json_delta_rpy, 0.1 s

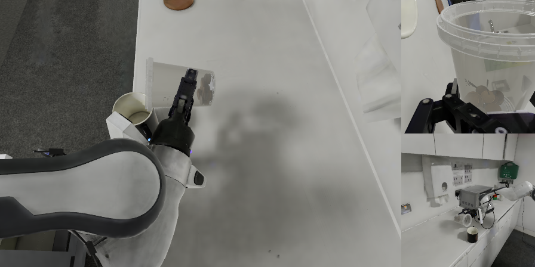R 743 286 148, 28 96 -7, 20 2 98, 81. Camera 745 -30 546, 3 45 -89, 100 -7 0

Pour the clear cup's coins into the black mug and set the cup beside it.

{"arm": {"position": {"x": -1.7, "y": 0.0, "z": 0.8}, "rotation": {"roll": 0.0, "pitch": -1.9, "yaw": 0.0}, "grip": 0.46}}
